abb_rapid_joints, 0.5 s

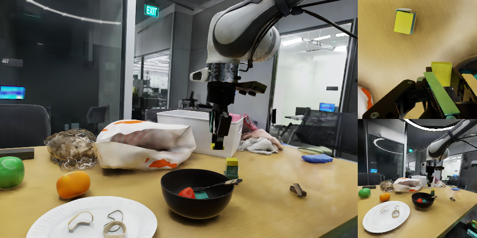R joints 1 -24 -10 -145 -7 122 -51, 399 -76 135, -1 -1 -100, -71 70 0, 26. Camera 97 478 279, 62 -77 -13, -77 -63 6
MoveAbsJ [0.5,-24.2,-10.3,-145.0,-6.9,122.2,-50.8], vmax, fine, tool0;
g_MoveTo 26.0;

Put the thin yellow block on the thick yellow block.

MoveAbsJ [-4.1,-22.0,-15.3,-144.2,-8.1,123.9,-50.6], vmax, fine, tool0;
g_MoveTo 0.0;
